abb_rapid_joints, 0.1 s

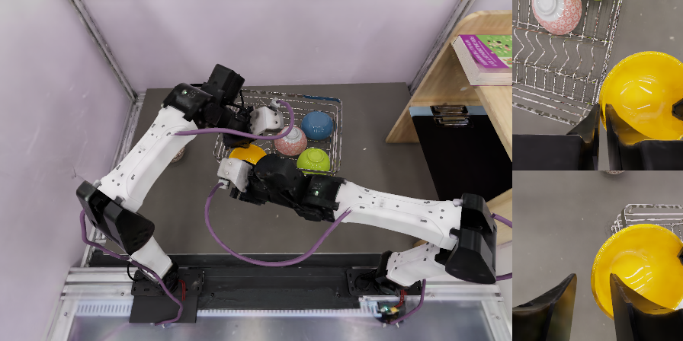R joints 65 84 66 -12 7 -22, 214 79 217, 45 74 -50, 88 -29 36, 36. L joints -33 97 105 -68 19 52, 314 64 252, 21 -54 -82, -98 -6 -21, 4. Camera -110 20 854, 49 3 -87, 0 -100 -4
T_ROB_R: MoveAbsJ [65.3,84.3,66.1,-11.9,6.7,-22.4], vmax, fine, tool0;
T_ROB_R: g_MoveTo 35.8;
T_ROB_L: MoveAbsJ [-33.3,97.2,105.2,-67.7,19.3,52.2], vmax, fine, tool0;
T_ROB_L: g_MoveTo 4.4;

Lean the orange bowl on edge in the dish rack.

T_ROB_R: MoveAbsJ [65.3,84.4,66.1,-12.1,7.0,-21.8], vmax, fine, tool0;
T_ROB_R: g_MoveTo 35.0;
T_ROB_L: g_MoveTo 0.0;
